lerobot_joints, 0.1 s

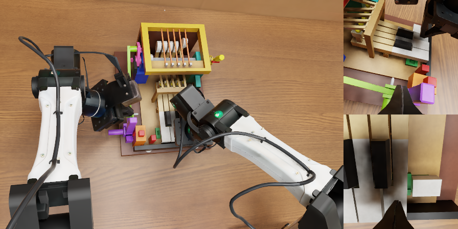R joints 38 112 81 -55 4 35, 312 -27 74, 12 0 -99, 5 -100 1, 0. L joints 3 108 79 -61 51 75, 351 135 149, 4 -78 -63, -96 -20 19, 0. Camera 140 206 860, 27 -23 -93, -6 -97 23
{"right_j1.pos": 38.0, "right_j2.pos": 111.5, "right_j3.pos": 81.2, "right_j4.pos": -55.5, "right_j5.pos": 4.3, "right_j6.pos": 34.9, "right_grip.pos": 0, "left_j1.pos": 3.3, "left_j2.pos": 107.5, "left_j3.pos": 79.4, "left_j4.pos": -61.2, "left_j5.pos": 50.8, "left_j6.pos": 75.1, "left_grip.pos": 0}

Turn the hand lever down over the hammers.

{"right_j1.pos": 38.1, "right_j2.pos": 110.5, "right_j3.pos": 82.3, "right_j4.pos": -55.8, "right_j5.pos": 4.4, "right_j6.pos": 34.9, "right_grip.pos": 0, "left_j1.pos": 3.2, "left_j2.pos": 103.8, "left_j3.pos": 74.7, "left_j4.pos": -59.9, "left_j5.pos": 50.9, "left_j6.pos": 73.8, "left_grip.pos": 0}
